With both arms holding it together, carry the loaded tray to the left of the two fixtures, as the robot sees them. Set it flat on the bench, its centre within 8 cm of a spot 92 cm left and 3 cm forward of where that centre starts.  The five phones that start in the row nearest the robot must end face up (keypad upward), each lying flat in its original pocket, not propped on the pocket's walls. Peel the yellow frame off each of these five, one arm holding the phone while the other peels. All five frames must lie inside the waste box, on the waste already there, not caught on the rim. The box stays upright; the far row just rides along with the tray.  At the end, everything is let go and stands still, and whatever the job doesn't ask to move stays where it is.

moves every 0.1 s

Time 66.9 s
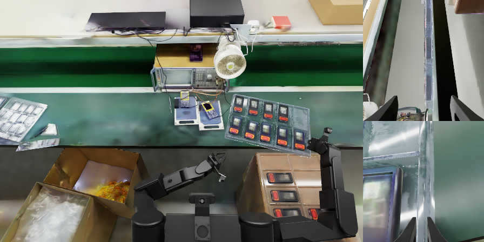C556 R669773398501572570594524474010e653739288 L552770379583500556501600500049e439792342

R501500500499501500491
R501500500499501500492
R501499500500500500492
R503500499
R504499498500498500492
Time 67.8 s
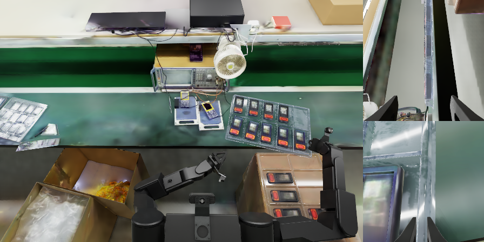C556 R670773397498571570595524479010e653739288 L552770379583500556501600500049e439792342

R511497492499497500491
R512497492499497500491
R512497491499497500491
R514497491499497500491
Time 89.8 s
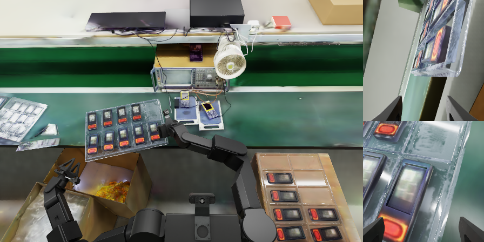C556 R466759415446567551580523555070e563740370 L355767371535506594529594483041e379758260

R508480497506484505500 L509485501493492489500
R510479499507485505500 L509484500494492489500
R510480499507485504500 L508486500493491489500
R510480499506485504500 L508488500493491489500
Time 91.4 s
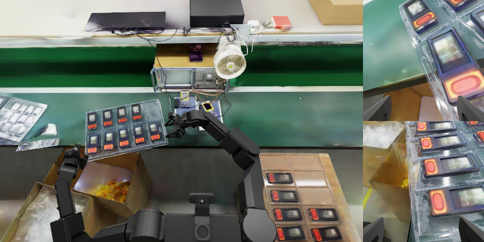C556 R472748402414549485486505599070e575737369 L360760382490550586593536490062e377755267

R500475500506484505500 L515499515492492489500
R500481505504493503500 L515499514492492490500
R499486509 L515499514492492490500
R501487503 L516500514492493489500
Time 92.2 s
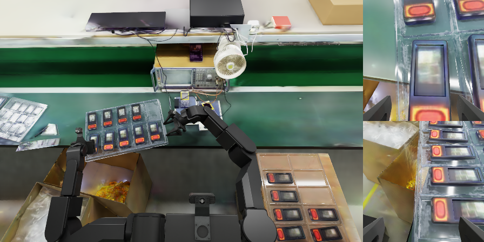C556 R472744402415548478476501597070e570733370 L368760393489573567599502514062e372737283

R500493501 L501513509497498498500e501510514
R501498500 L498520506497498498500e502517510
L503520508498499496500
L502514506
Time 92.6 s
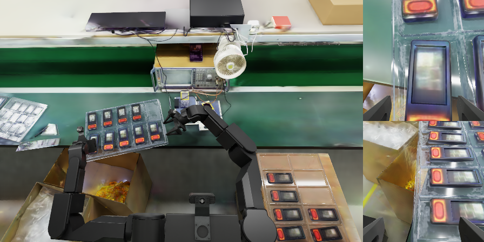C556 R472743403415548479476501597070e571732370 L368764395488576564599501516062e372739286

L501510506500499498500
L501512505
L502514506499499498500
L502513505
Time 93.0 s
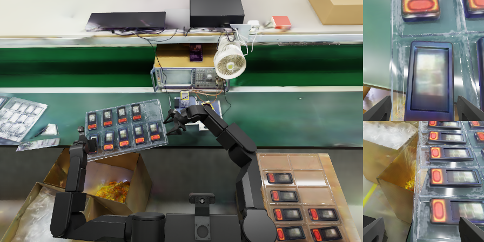C556 R472743403415548479476500597070e571732370 L367767396488576564599501517062e373741288

L503509505
L502507503
L502506502
L502506502
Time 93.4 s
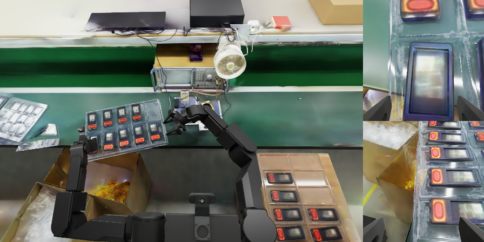C556 R472743403415548479476500597070e571732370 L367767397489576564598500517062e373742288

L502506501
L502505501
L501503501
L501502501
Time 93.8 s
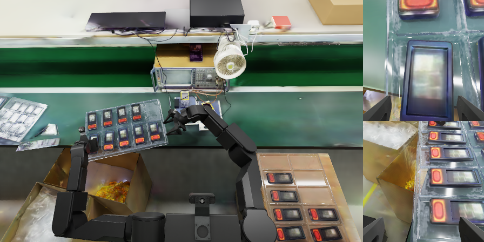C556 R472743403415548479476500597070e571732370 L368769397489577563598500517062e373743289

hold
hold
hold
L500500503500503500500
L501501507500506499500
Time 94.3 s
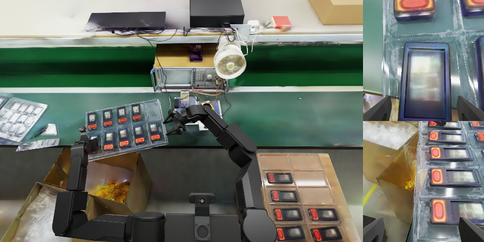C556 R472743403415548479476500597070e571732370 L368769398491576564599500514062e373743289

L499505505500503499500
L499509501
L501509499
L502510499
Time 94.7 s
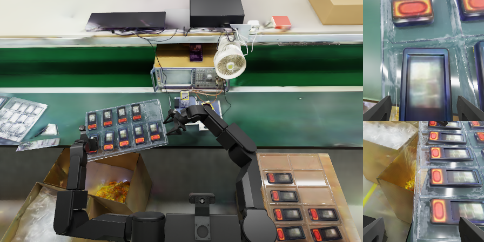C556 R472743403415548479476500597070e571732370 L368769399492576565599499513062e373744290

L503512499
L503513498
L503512498
L502510497
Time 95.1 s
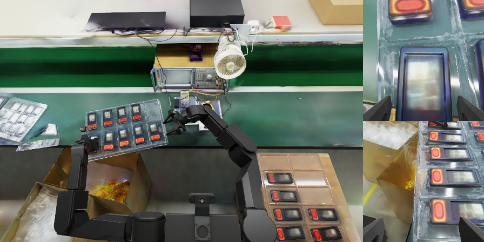C556 R472743403415548479476500597070e571732370 L369771400493576565599499512062e373745291

L502508497
L502507498
L502505498
L502505498
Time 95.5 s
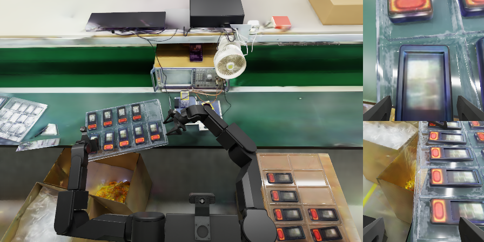C556 R472743403415548479476500597070e571732370 L369771399493576565599499512062e373745290

L502505498
L501504498
L501503499
L500502499
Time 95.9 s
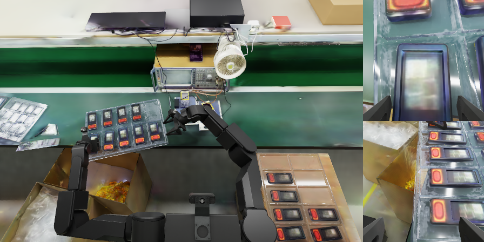C556 R472743403415548479476500597070e571732370 L369772399493576565599499512062e373745290

hold
hold
R500500500500500500515 L500501499499500500480
R500500500500500500515 L500501499499500500480
R500500500500500500508 L500498502501500500490
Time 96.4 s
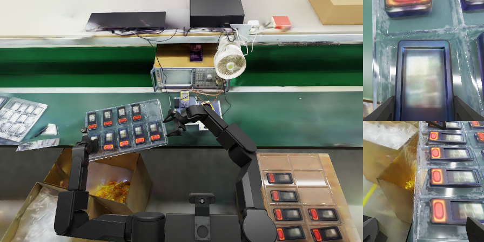C556 R472743403415548479476500597083e571732370 L369773399493577564599499512054e373745290

L500498502501500500490
L500499501500500500490
hold
L503484501501502500490
L507471501501503500490
L507459502502504500490
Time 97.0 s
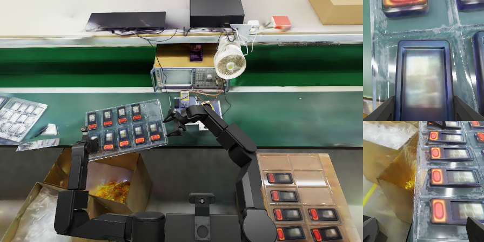C556 R472743403415548479476500597084e571732370 L370770399495578562599499510054e373745291

L521462503504511500490
L531470501504516500490
L522482499502511501490
L522481501504511501490
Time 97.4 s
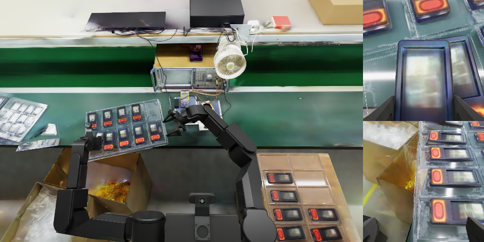C556 R472743403415548479476500597084e571732370 L380763399506577563600498493054e373743292

L531480500504516500490
L524482500503512500490
L525482501503512500490
L533484501503516499490
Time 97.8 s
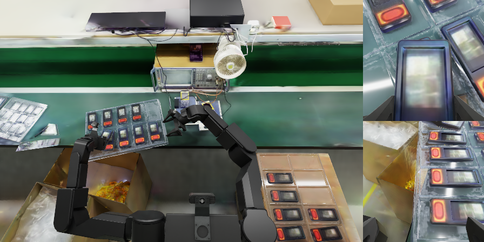C556 R472743403415548479476500597084e571732370 L389760398518576562597498474054e373743293

L525486502503511499490
L527487501503512499490e500495506
L534484500503517499490e500494509
L522485500503511501490
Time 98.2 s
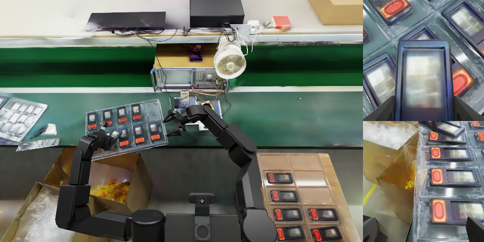C556 R472743403415548479476500597084e571732370 L400757398531575558590497457054e374744296

L523483501504511499490
L534487500503517499490
L526486503503512499490
L524486502503511498490e501492510
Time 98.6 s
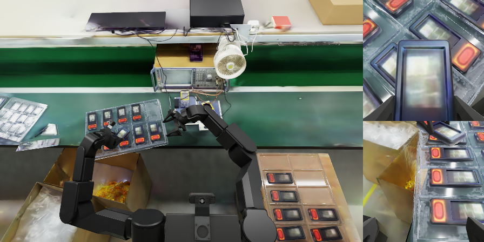C556 R472743403415548479476500597084e571732370 L412755398543573553580497440054e375745301

L530485499503515499490e501490513
L516487500502509501490
L519485501503510499490
L531487500502516498490
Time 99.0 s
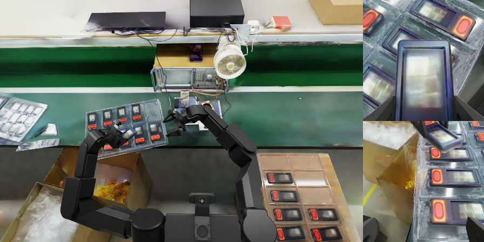C556 R472743403415548479476500597084e571732370 L421752397551573545568498426054e376743306

Re501494500 L524488503502511498490e502490514
Re501494500 L522487503502510498490e501485513
R502501501 L521487498501514500490
R501501501 L514486501503509499490
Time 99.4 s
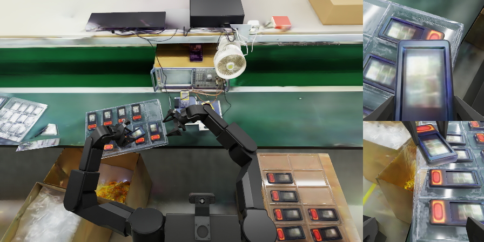C556 R471742403415548479476499597084e571731370 L432749397560572536553498415054e378741313

L523488503503511498490
L529489500502515499490e506487521
L523486503502510498490e504481515
L519488502502509500490
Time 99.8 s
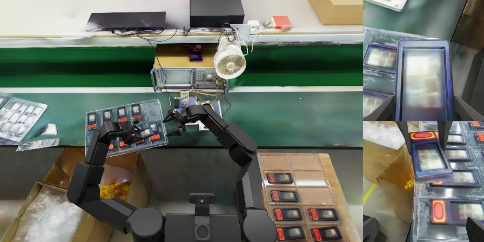C556 R472742402415548479476500597084e571731370 L442748397565571526539498408054e381739319

L525488501502513499490
L526488503502511498490
L526488506502506498490e507484516
L520490505e504479510
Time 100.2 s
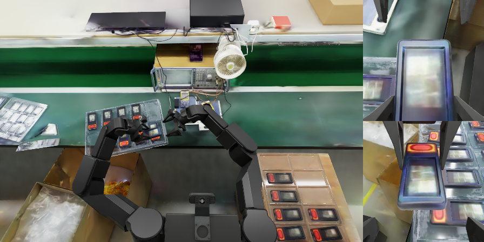C556 R472742402415548479476500597084e571731370 L453746398570569517525498403054e385737328

L515489505502501501490
L510491502
L513494502
L513492502e502484505
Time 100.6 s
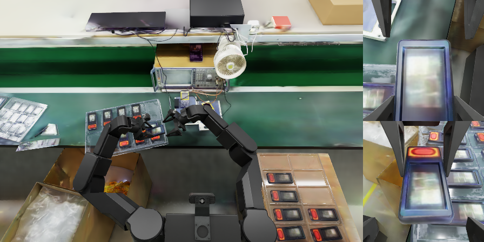C556 R472742402415548479476500597084e571731370 L457745399571569517525498403054e386734330

L513491501e502481504
L507491500502501503490
L507493500
L509493500
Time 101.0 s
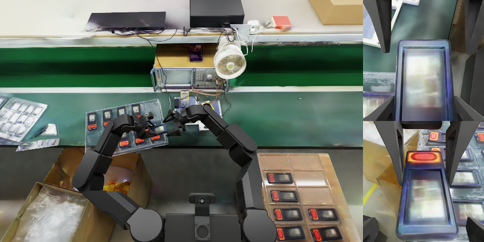C556 R472742402415548479476500597084e571731370 L461744400570569517525498403054e387730332

L511493499
L510492499e502489503
L507492499e500488501
L502492498
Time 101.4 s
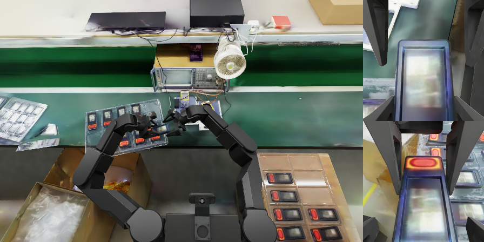C556 R472742402415548479476500597084e571731370 L463744401570570516524498403054e388728333

L501493498
L500494498
L500494498
L500494498
L500494498
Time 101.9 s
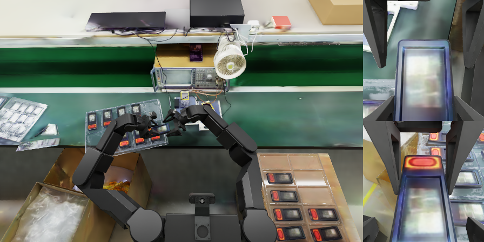C556 R472742402415548479476500597084e571731370 L464743400570570516524499403054e388728333

L500496499
L500498500
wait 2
L498502499
L496506499
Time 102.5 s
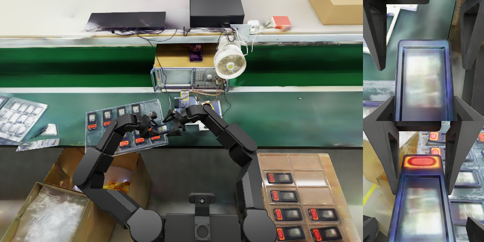C556 R472742402415548479476500597084e571731370 L464743400570569517523500403054e388728333

R500500500500500500460 L496506499
R500500500500500500460 L495505499
R501500500500500500474 L496504499
R500500500500500500489 L497504499
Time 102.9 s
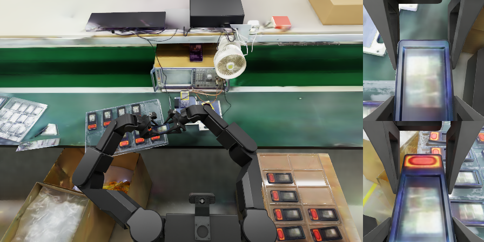C556 R472743402415548479476500597053e571731370 L464743400570569517523500403054e388728333

R500500501500500500490 L497504499
R500500501500500500490 L497504499
L497504499499500500514
L497504500499500500512
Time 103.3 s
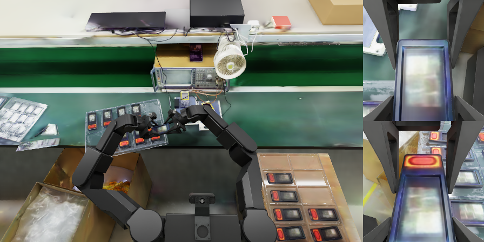C556 R472743402415548479476500597053e571731370 L463743400570569517523500403060e388728333

L498503500499499499509
hold
hold
hold
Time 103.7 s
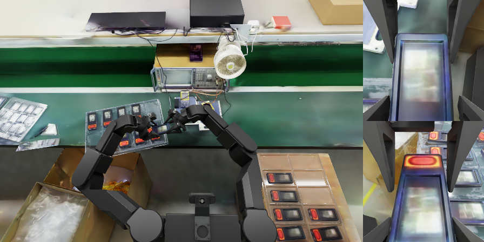C556 R472743403415548479476500597053e571731370 L463744400570569517524500403064e387728332

L491489498
L481480496
L474473497
L474470499502498500500e493478487
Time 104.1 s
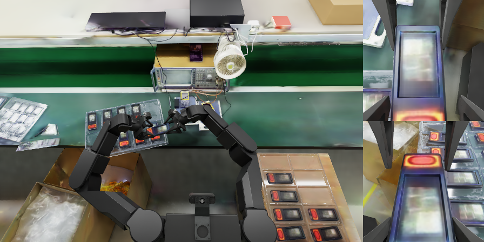C556 R472743403415548479476500597053e570731370 L457738397570569515522499402064e386726329

L483478501e496480491
R499500499519489505490 L490492502
R500499499538479511490 L497500502
R494489501538477515490 L498501502
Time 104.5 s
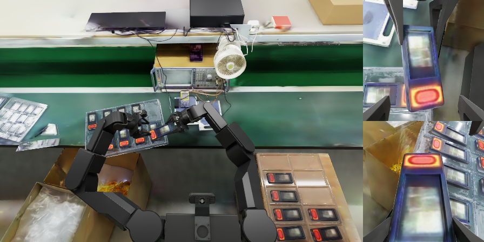C556 R474745405417553483460465585053e569731370 L454734397570570517523501403064e385722327

R491484494539473518490 L498501502e500490498
R494493492547468516490 L498500502e500489498
R502497489558464513490e530467499 L496498502
R513500485560464507490e532474498 L498496502
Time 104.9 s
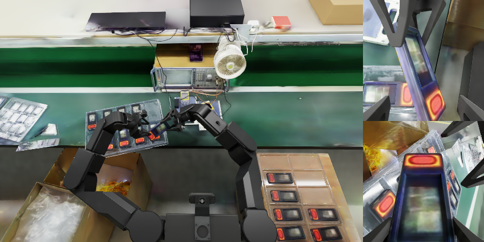C556 R470741406412544481452416525053e571729370 L454735397570570516523499403064e385720327

R509504486547472506490 L500498501
R501508491544475508490
R502509492542475509490 Le500490498
R505510497541477510490 L504503501500500499500e500492499
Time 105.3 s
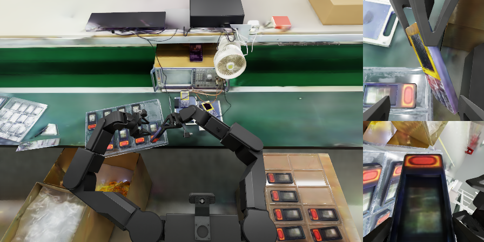C556 R470739402414547479471422445053e576727369 L454734398570569517523500403064e385718327

R505511500540478510490 L506506502500500499500
R504509503540478510490 L510509502500500498500
R503508506540479510490 L512512502500500498500
R500508506520490505490 L511511500
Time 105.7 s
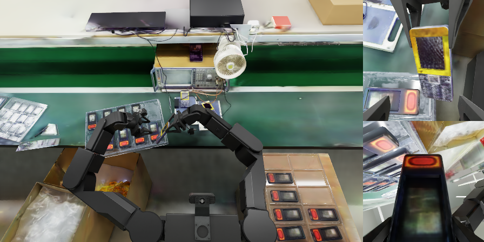C556 R473741403415549480503467406053e576729369 L455735399573566519526500403064e385718327

R495506502516490505490 L512511498
R495502497526483508490 L513509499500503500500
R494502501524486507490 L515510498501503499500
R495499502511494505490 L516510499
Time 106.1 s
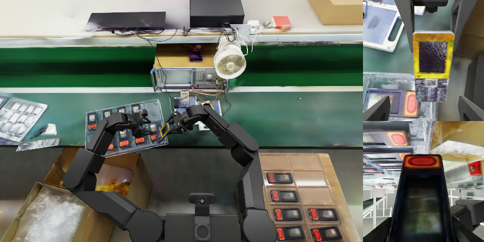C556 R473744402416549479524499403053e572729370 L456737400573565520527500404064e385719327

R496497502 L517508497500503499500
R496497498 L518507498501503499500
R496498497 L515507497500504499500
R496498496 L513506497500504500500
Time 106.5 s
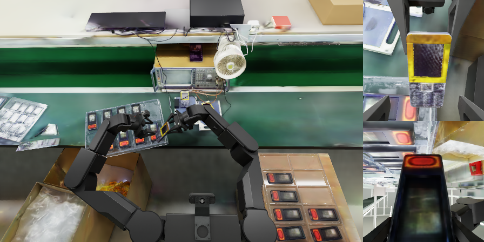C556 R473743403415549480523500403053e572730370 L459738400574564520526500404064e385720328

R496498496 L511504498
R496499497 L510503498
R497499497 L509503498
R498500498 L510503498
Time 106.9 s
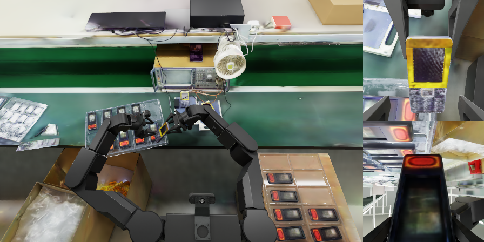C556 R472742403415548479524500403053e571730370 L460738400574564520525500403064e385720329

L508503498
L504502498
L502501499
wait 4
L507505501
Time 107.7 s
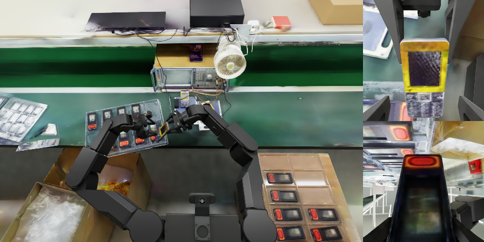C556 R472742403415548479524500403053e571730370 L461739400574564519524501403064e386720330

L512509502
L514511501
L508506501
L505504501499500500500
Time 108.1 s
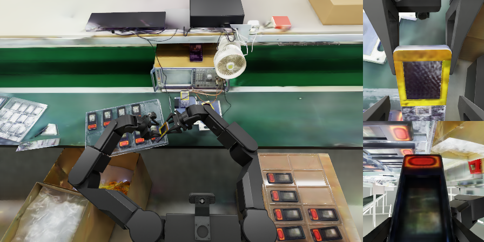C556 R472742403415548479524500403053e571730370 L466742401574564518523500403064e387722332

L505504502
L506506501
L507506501
L506506501
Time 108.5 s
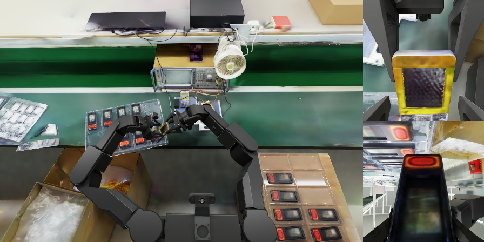C556 R472742403415548479524500403053e571730370 L468744401574564518524500403064e388722333

L506506501
L505505500
L502503500
hold
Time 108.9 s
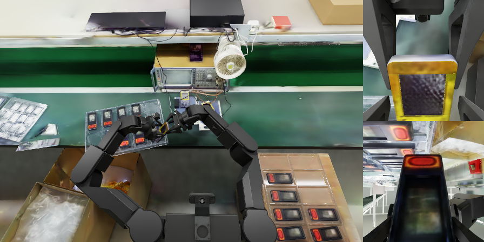C556 R472742403415548479524500403053e571730370 L470745401574564518524500403064e389723334

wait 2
L499501500499500500495
L499501500499500500495
L500501501499500500495
L500500501499500500495
